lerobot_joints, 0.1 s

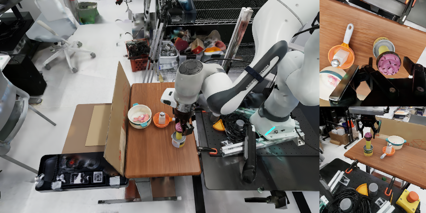R joints 2 1 12 -143 -1 144 -9, 454 117 135, 0 0 -100, -42 91 0, 67. Camera 527 554 824, 3 -63 -78, -100 -5 0
{"j1.pos": 2.0, "j2.pos": 1.4, "j3.pos": 12.4, "j4.pos": -142.9, "j5.pos": -1.3, "j6.pos": 143.8, "j7.pos": -9.3, "grip.pos": 76}

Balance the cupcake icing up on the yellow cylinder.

{"j1.pos": 2.0, "j2.pos": -0.4, "j3.pos": 12.5, "j4.pos": -142.7, "j5.pos": -0.7, "j6.pos": 141.8, "j7.pos": -9.8, "grip.pos": 100}
